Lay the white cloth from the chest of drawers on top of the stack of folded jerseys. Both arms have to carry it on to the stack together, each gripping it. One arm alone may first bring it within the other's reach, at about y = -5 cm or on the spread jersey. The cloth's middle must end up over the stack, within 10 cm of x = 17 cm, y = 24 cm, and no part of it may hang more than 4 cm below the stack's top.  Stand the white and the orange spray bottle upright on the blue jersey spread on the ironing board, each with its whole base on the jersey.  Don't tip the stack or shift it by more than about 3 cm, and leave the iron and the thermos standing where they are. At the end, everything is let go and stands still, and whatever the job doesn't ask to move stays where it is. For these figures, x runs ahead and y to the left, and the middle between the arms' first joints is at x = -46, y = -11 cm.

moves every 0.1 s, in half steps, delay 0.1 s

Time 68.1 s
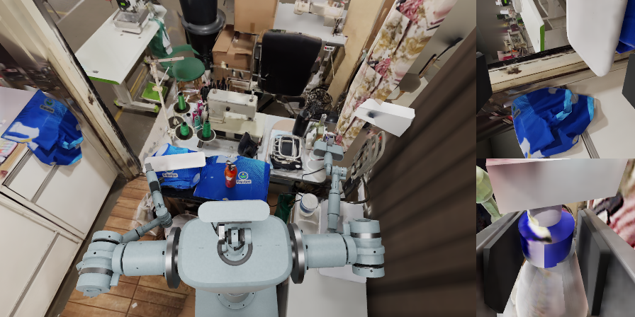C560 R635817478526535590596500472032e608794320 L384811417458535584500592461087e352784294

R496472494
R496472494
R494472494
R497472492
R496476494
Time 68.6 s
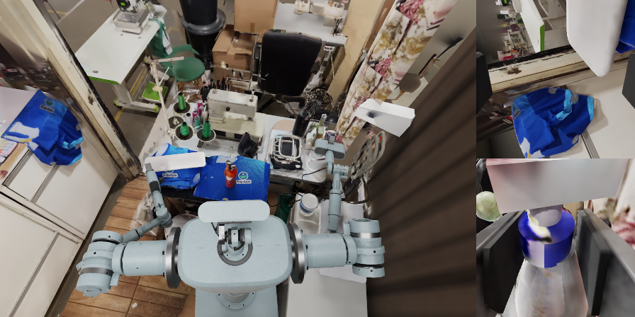C560 R634810476526535590596500472032e608794319 L384811417458535584500592461087e352784294

R496474494
R497472492
R494472494
R494472494
R496474494
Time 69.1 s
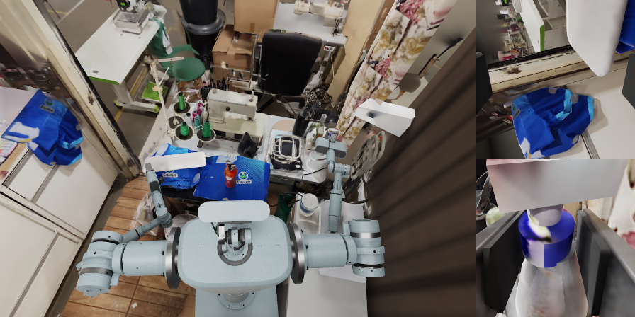C560 R633803475527535590596500472032e607795318 L384811417458535584500592461087e352784294

R498486496
R500496500
hold
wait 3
R482500497500498498490e498502496
R434504493498492498490e497504488
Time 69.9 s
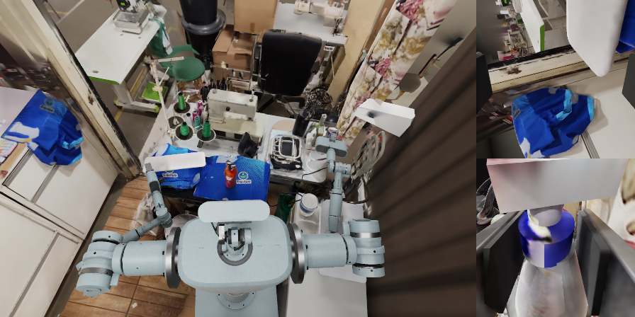C560 R632801474527534590596499472032e607795317 L384811417458535584500592461087e352784294

R373510483498482496490e494508477
R318516469498474494490e490510465
R277522446498470494490e489512457
R253520422498468496490e489512453
R247518398500466500490e489510451
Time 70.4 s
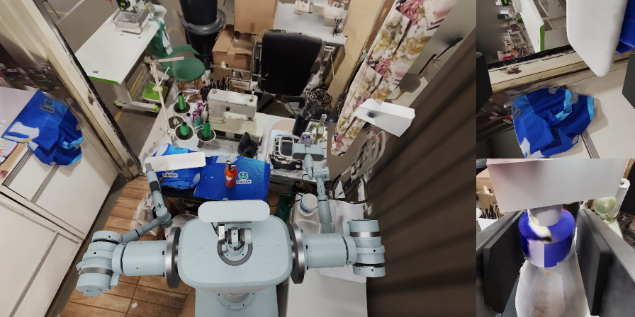C560 R583805463507535593600495494032e605797309 L384811417458535584500592461087e352784294

R258514381500466502490e492508449
R282510372500468504490e495506456
R318502379502472506490e497504462
R367502398500480504490e498502470
R422500436500488502490e497502482
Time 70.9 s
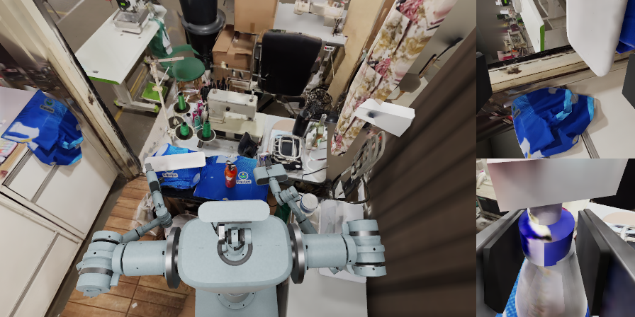C560 R528808431480535592598499521032e604799298 L384811417458535584500592461087e352784294

R472498476e501500492
R494500496
hold
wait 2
R500504500
R500510500
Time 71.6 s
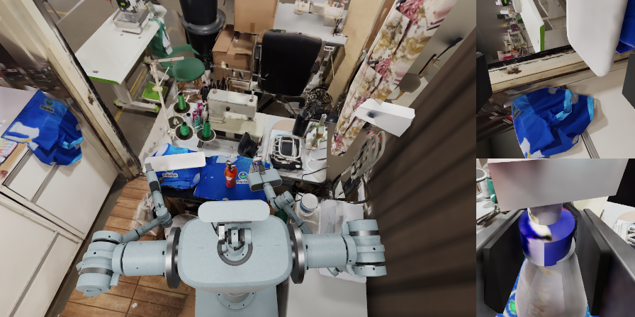C560 R526808430479535592597499522032e603799297 L384811417458535584500592461087e352784294

R500512500
R500510500
R500510498
R500508498
R500508500
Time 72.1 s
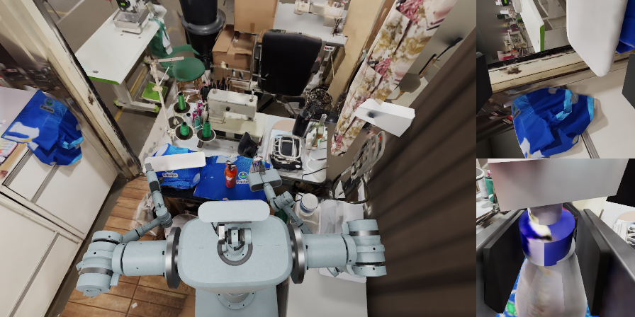C560 R527810430479534592598499522032e603799297 L384811417458535584500592461087e352784294

R500508500
R500506500
R500504500
hold
R500504500
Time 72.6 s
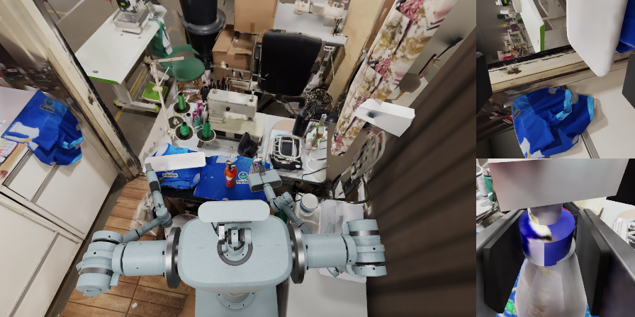C560 R527811430480534592598499522032e603799296 L384811417458535584500592461087e352784294

R500506500
R500506500
R500504500
R500504500
hold
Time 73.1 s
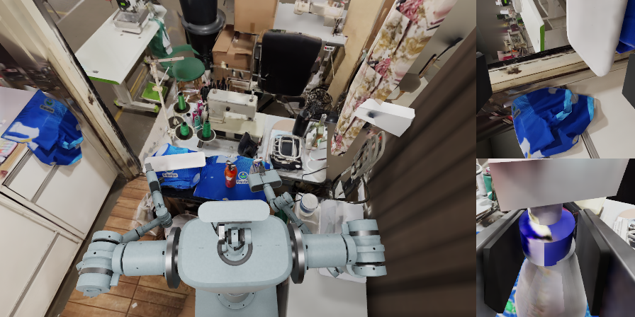C560 R527812431480534592598499522032e603799296 L384811417458535584500592461087e352784294

R500504500
R498504500
R500506500
R500504498
hold
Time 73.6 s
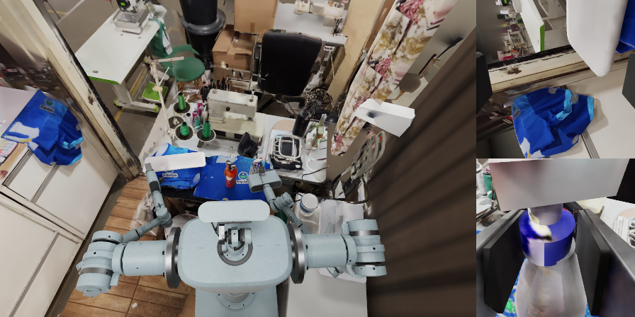C560 R527813430480534592598499522032e603799296 L384811417458535584500592461087e352784294

hold
hold
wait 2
R500500500500500500525
R500500502500500500525
R500500500500500500518
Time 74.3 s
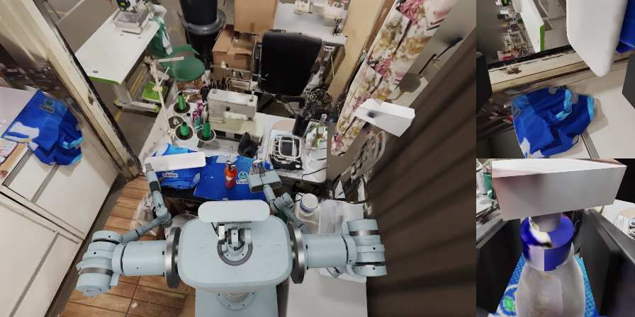C560 R527813430479534592598499522056e603799295 L384811417458535584500592461087e352784294

hold
hold
hold
R503502488500500500512
R506502476500500500512
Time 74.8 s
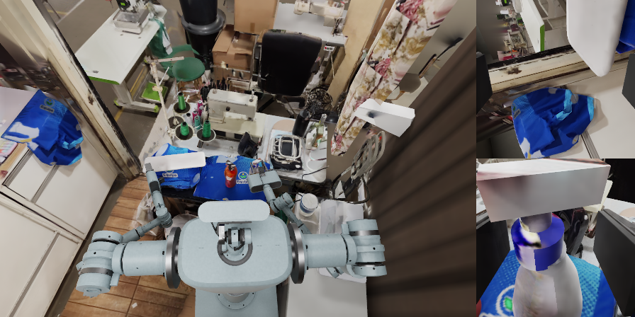C560 R527813429479534592598499522065e604799294 L384811417458535584500592461087e352784294

R506502472
R506500472
R506500478
R506500478500500500520
R506500474500500500519
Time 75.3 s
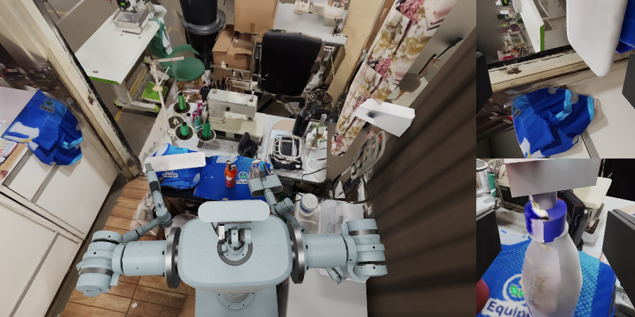C560 R528813423479534592597500522083e605799289 L384811417458535584500592461087e352784294

R506498472498500500505
R506498474
R506498478
R505500480
R505500482
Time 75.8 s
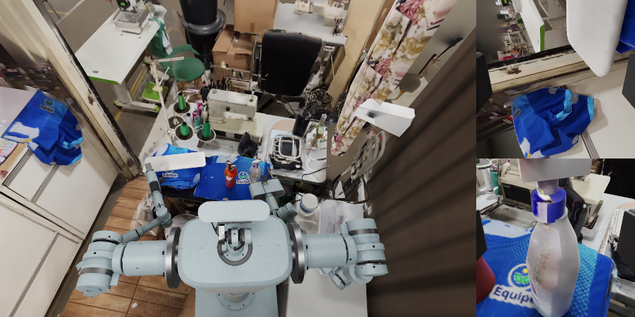C560 R529812417479534592597500523088e607798283 L384811417458535584500592461087e352784294

R503500484
R503500484
R503500490
R503490490
R503480486
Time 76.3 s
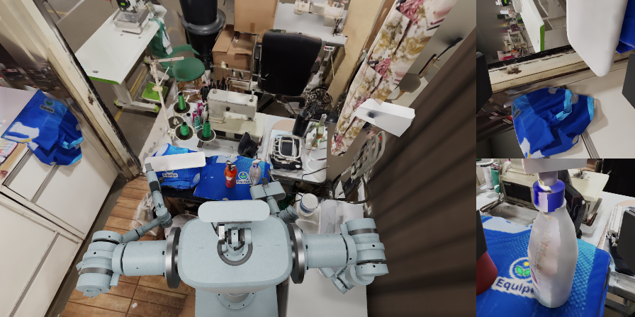C560 R530811414479534592597500522088e608797280 L384811417458535584500592461087e352784294

R503476484
R503476484
R503482488
R502494494
hold
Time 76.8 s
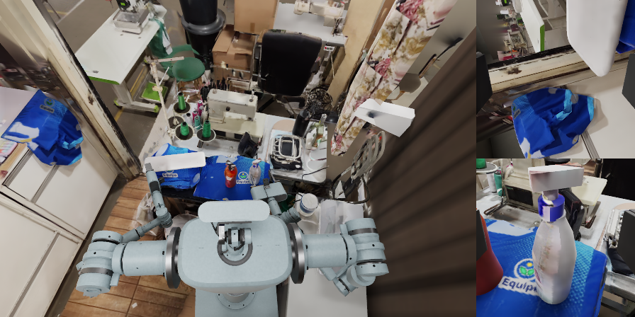C560 R530806410479534592597500523088e609797279 L384811417458535584500592461087e352784294

hold
hold
hold
hold
hold
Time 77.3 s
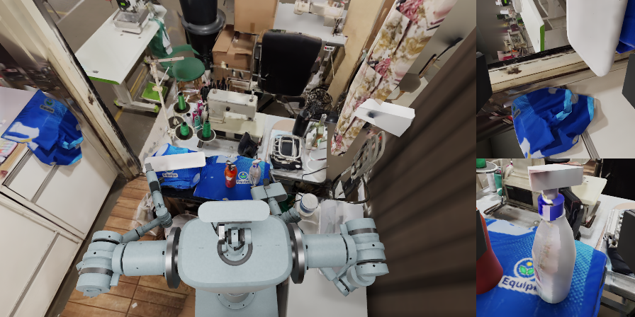C560 R530806410479534592597500523088e609797278 L384811417458535584500592461087e352784294

hold
hold
hold
hold
hold
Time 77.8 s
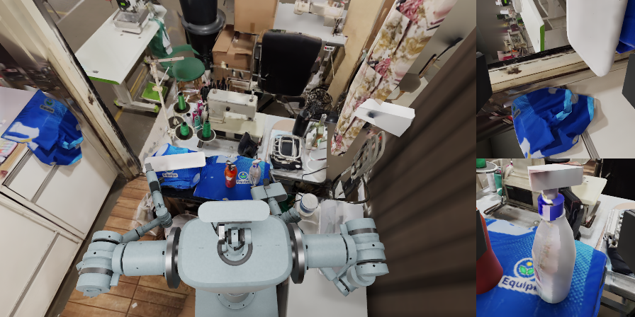C560 R530806410479534592597500523088e609797278 L384811417458535584500592461087e352784294

hold
hold
hold
hold
hold
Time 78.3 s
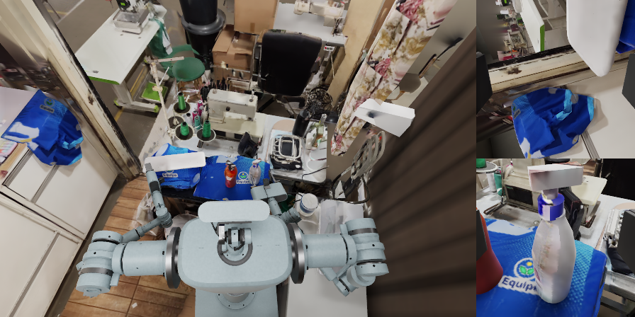C560 R530806410479534592597500523088e609797278 L384811417458535584500592461087e352784294

done
